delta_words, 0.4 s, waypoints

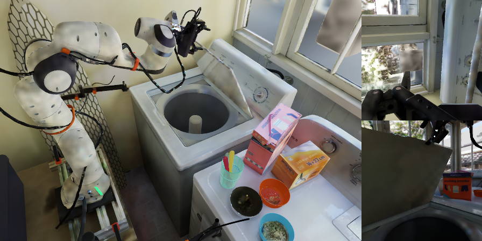R 116 489 1038, 82 35 45, -32 94 -16, 88. Camera 899, 0 70 72, 100 0 0

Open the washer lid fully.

R right 40 up 9 away 13 tipaway 0 open 1
